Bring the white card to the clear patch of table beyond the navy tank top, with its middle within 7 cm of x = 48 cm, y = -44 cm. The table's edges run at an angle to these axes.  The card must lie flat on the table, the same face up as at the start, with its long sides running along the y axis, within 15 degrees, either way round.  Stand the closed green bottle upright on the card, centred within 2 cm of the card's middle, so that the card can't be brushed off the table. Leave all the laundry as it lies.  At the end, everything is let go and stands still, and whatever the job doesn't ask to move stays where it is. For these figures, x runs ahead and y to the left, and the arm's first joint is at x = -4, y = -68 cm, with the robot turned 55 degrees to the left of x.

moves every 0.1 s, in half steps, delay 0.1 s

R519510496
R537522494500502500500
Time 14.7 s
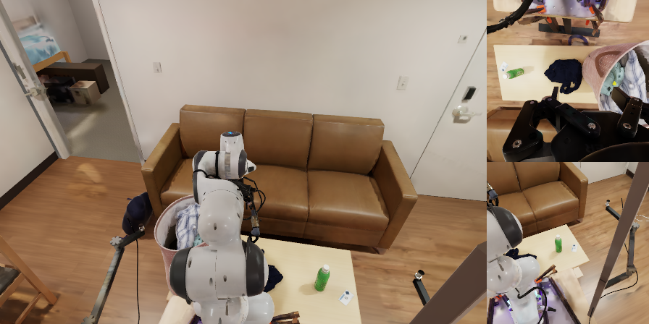C538 R491717441504599489401506516088e485642329

R577544488502506499500
R611562485503508501500
R642578480503510498500
R657588475503512498500
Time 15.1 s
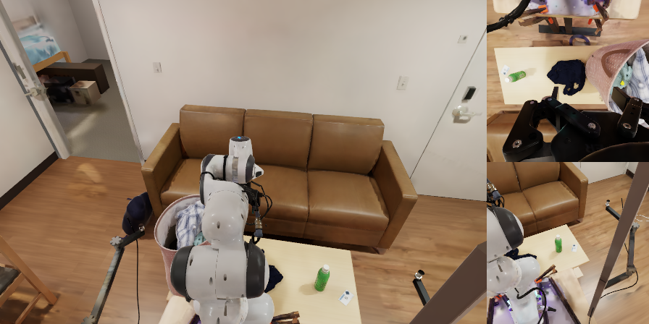C538 R500723440502599488402505520088e485641329

R661594472505514497500
R659598473505514497500
R657602475505516497500
R657602475505516497500
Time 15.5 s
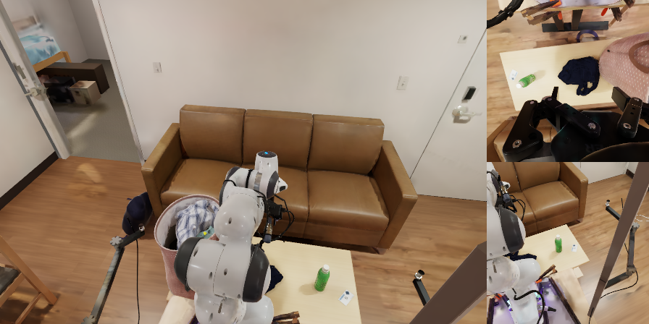C538 R523737436501600490405504530088e487641331

R656604476505518497500
R657606477503520498500
R655608478503520498500
R656610480502520496500
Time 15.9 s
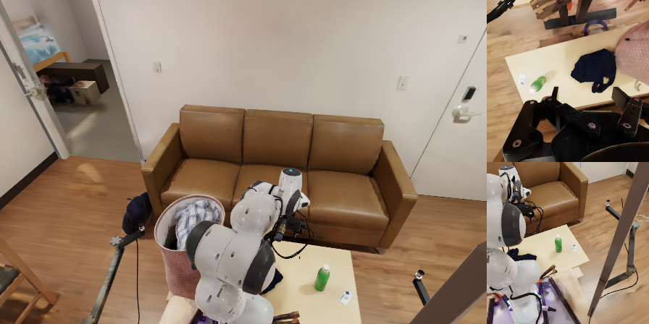C538 R546752432500600493409503541088e491640339

R656614483502520496500
R656614483501520497500
R656614487501520497494
R657616492502522499494
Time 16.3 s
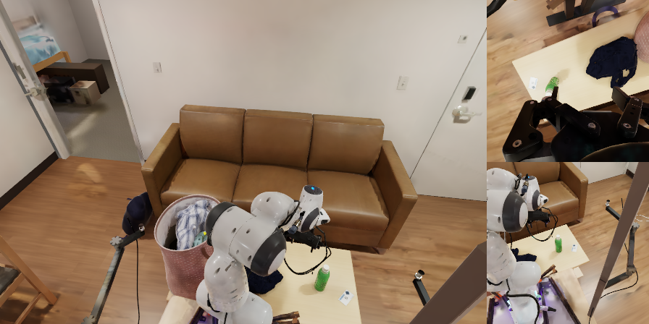C538 R567769427500600495415503552088e500641353

R657620496503522501491
R659626498503522501500
R657630499504520499493
R657634499503520498500
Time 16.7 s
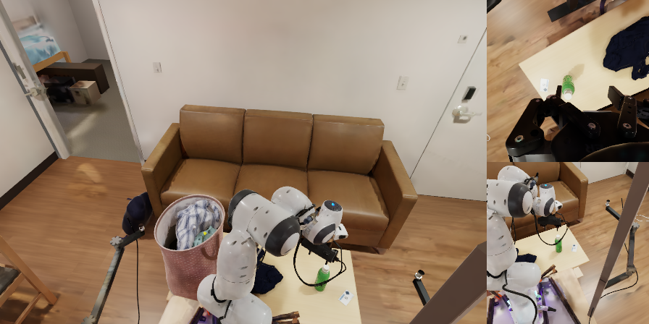C538 R587785424500600497422502563079e513647370

R654638501503518498492
R650642504503516501500
R645646507504514499493
R645650510506512501500
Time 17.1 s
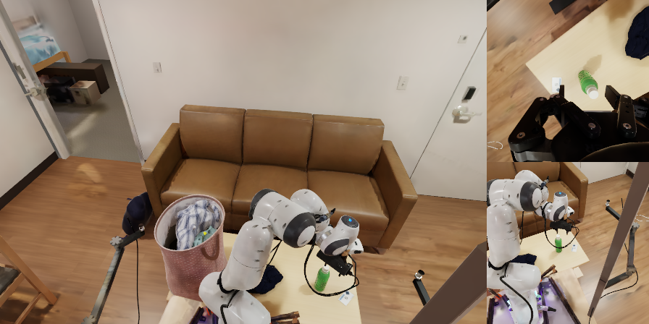C538 R607804420500600498430502571070e529660383

R639656511504510499493
R636660514504506499500
R627668519
R621672521
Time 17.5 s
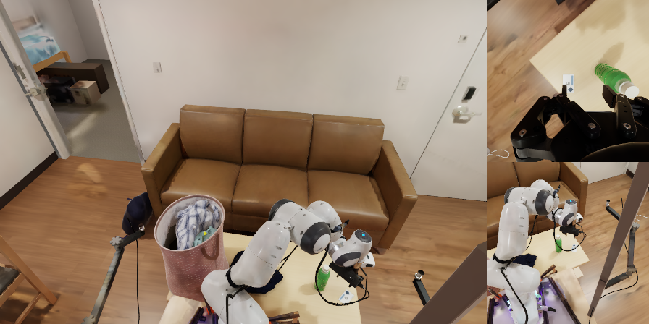C538 R624825418500600497434502575063e545680390

R609680527506498498500
R598686530507498500500
R573682535507498500500
R553678539506498501500
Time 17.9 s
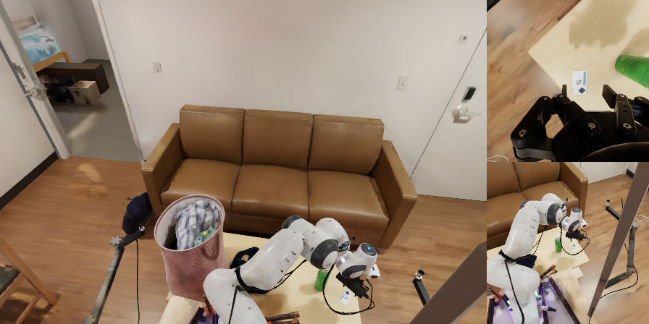C538 R637850419500600497434502575063e556704391

R528652541
R513630544
R507594542
R503566537
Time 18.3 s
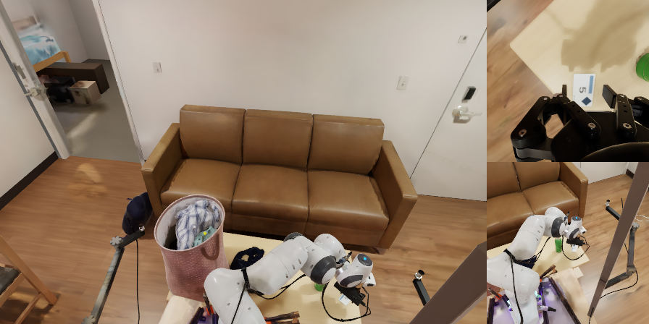C538 R638872422500600498433501574063e558727391

R506536527
R509516520
R510502515
R509498513
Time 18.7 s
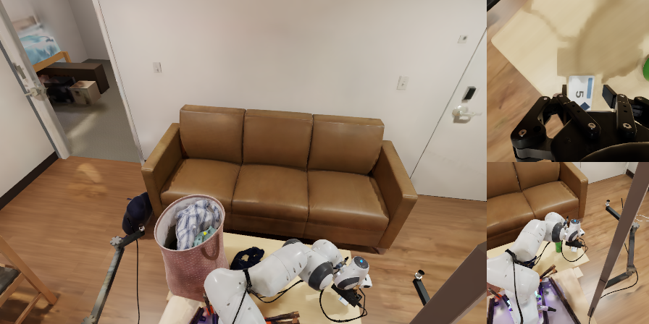C538 R638879424500600499433501574063e558735390

R507498510
R506500508
R505502504
R504502502
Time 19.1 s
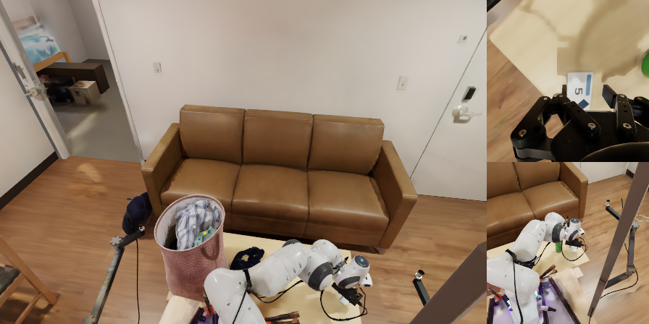C538 R638878426500600499433500574063e558736390

hold
hold
hold
hold
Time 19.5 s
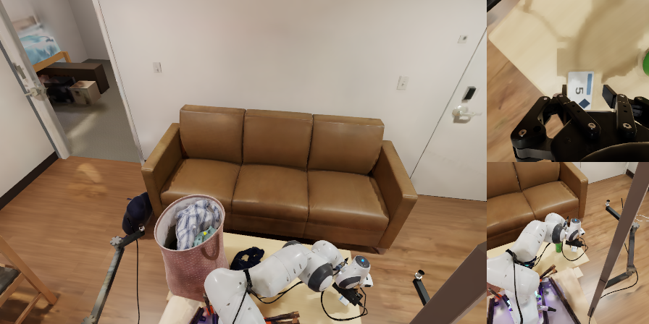C538 R639879426500600500434500575063e558737390

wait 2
R500504500
R503510501
R504512499
R507516500
R509520499
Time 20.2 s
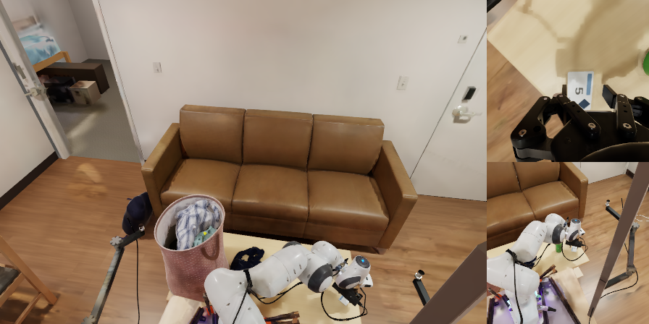C538 R639879426499600500434500575063e557738389

R509520499
R509520499
R509522499
R509520499
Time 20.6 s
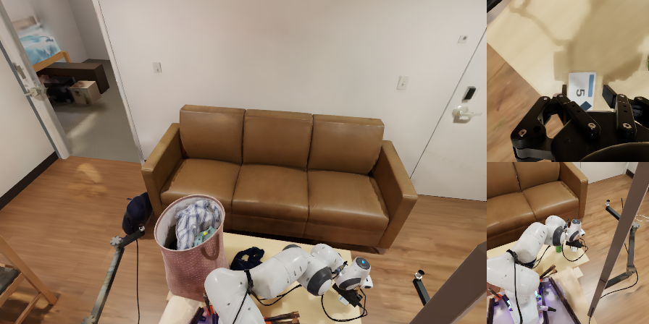C538 R639882426499600500434499575063e557742388

R507516500
R506514498
R506512498
R506510498
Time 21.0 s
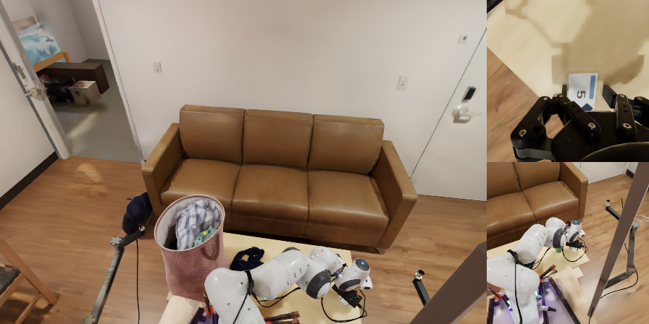C538 R640884426499600500434499575063e557745387

R508510497
R507510495
R507512495
R505512494
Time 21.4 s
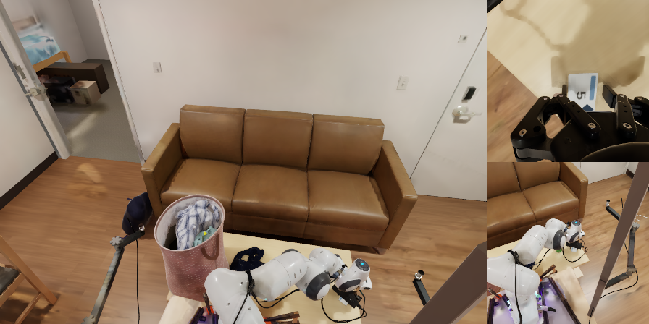C538 R640885426499600501434499575063e556747387

R507512495e501514487
R500500500500500500500
hold
hold
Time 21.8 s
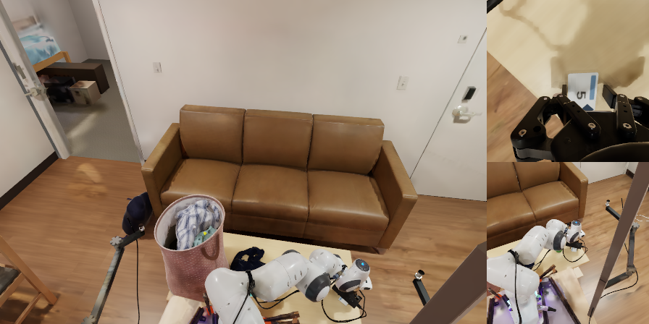C538 R640886427498600501435498576063e556748386

hold
hold
Re496498508
Re496498508
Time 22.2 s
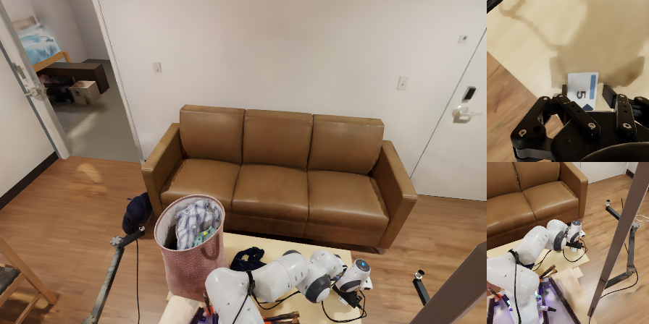C538 R640886427498600501434498575063e557748385

hold
hold
R499498498
R499498498500500500492
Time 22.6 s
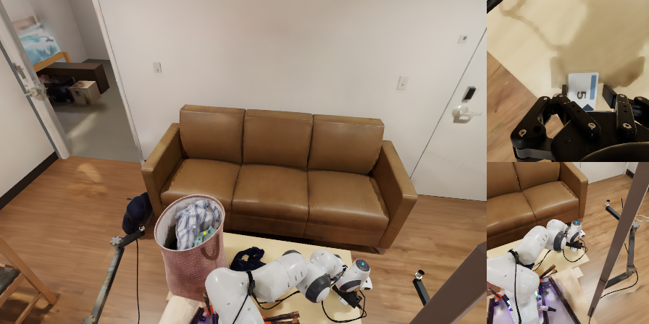C538 R640886427499600501435498576063e557748386

R497496499500498500492
R497496499500498500485
R494498502501498502492
R492498503501498502481
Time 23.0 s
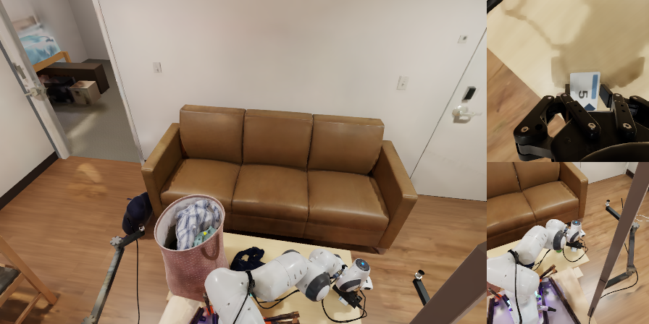C538 R641885426499600500435500576051e556748386

R491498504501498502487
R491498504501498502487
R491498504501498502487
R492488498
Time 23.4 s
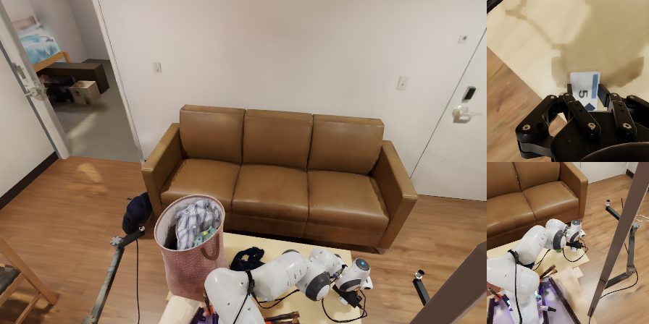C538 R640885426499600500434499576048e556747387

R494476495
R489460476
R484446460
R463438436e531364496
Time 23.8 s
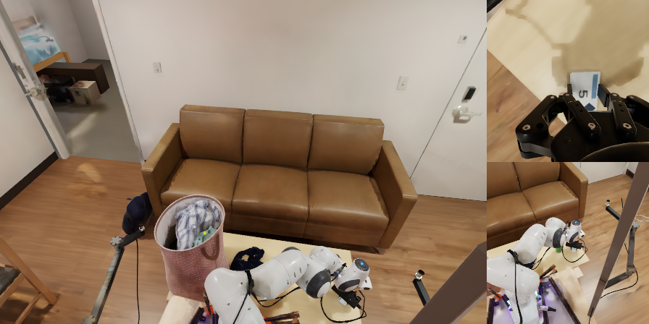C538 R639884425499600500434500575048e557743388

R442434419e531348488
R411438416
R387442420
R365448445
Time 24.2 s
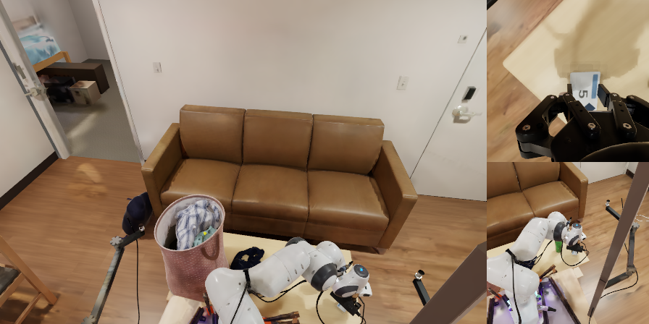C538 R633880414500600500435500576048e560728388

R354452467
R351456498
R354460518
R367466540503502501490
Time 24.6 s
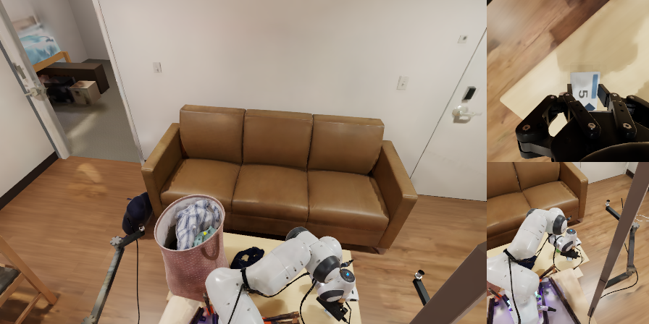C538 R612877408498600500434499575048e559715389

R378470555503506498490
R404474561503532498490
R427478563502556496490
R449480559501572497490
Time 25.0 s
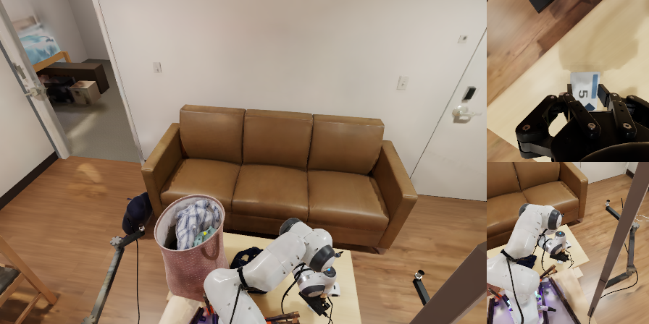C538 R592876414498600500439499579048e554709395

R465484558502580496490
R475486556502584496490
R483488553501584494490
R487492552501586494490
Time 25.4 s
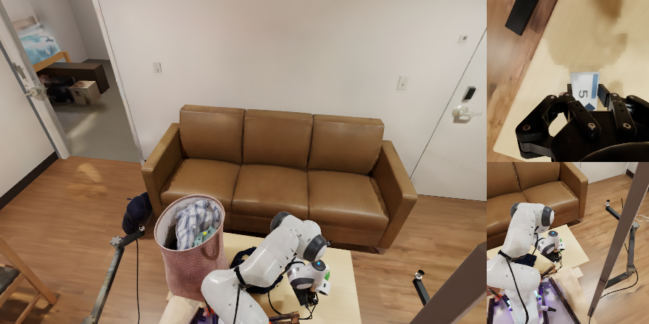C538 R583875420498600500472500596048e547708403

R491492554499586496490
R492496559501586497490
R494498565503586498490
R494502569503584498490
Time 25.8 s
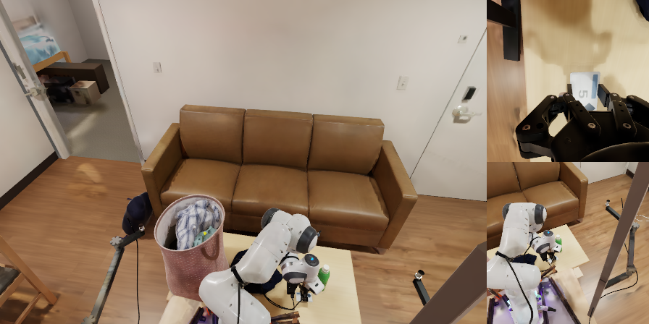C538 R578874424500600498514502599048e540708409

R495506571504584499490
R497510573503586501490
R498516574503586501490
R501522579502586499490
